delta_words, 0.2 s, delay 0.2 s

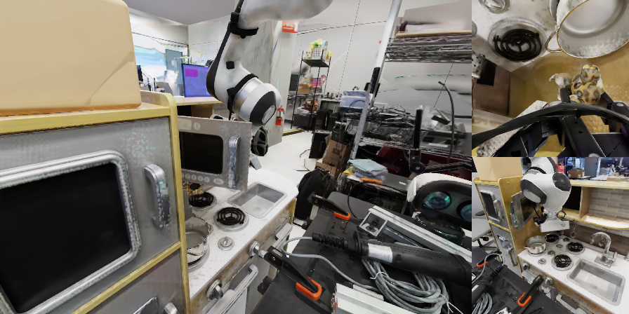R -107 276 486, -61 76 -24, 29 -7 -95, 33. Camera 544, 2 36 93, 100 -5 0

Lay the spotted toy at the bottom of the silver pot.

R left 5 down 57 near 31 tipaway 1 ccw 15 close 33
